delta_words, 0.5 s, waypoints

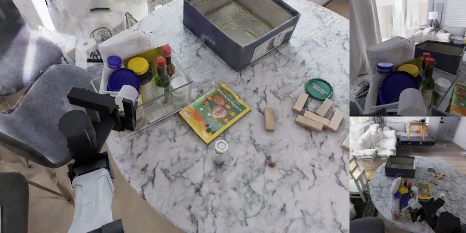R -139 615 433, 29 8 95, 96 0 -29, 74. Camera 769, 0 85 53, 100 0 0

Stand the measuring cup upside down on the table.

R right 3 away 1 ccw 1
